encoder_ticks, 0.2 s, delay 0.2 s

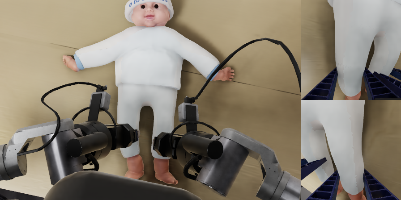R joints -31 -49 66 -115 -39 51 -24, 232 -53 36, 17 44 -88, 11 -90 -42, 47. L joints -15 39 -56 -120 17 62 8, 238 40 38, 32 -36 -88, 17 -89 42, 53. Camera 164 -32 1055, 16 3 -99, 19 -98 0
1693,1487,2797,734,1601,2624,1775,47,1881,2495,1414,681,2241,2757,2142,53

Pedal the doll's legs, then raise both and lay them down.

1550,1501,2763,805,1283,2755,1732,44,1772,2509,1500,724,2582,2859,2184,49
